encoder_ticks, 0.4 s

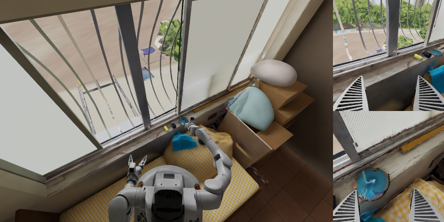R joints -3 -39 -50 -85 92 -37 -47, 749 -195 447, 70 2 -71, -5 -100 -8, 118. L joints 128 -4 -7 -163 -6 18 -5, 336 258 536, 92 1 -38, 1 -100 1, 119. Camera -104 -6 1675, 64 3 -77, 4 -100 -1
2012,1602,1474,1079,3100,1627,1509,118,3504,2008,1963,191,1984,2250,1993,119

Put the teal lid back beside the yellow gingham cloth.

2036,1656,1450,1141,3059,1651,1539,120,3504,2008,1963,191,1984,2250,1993,119
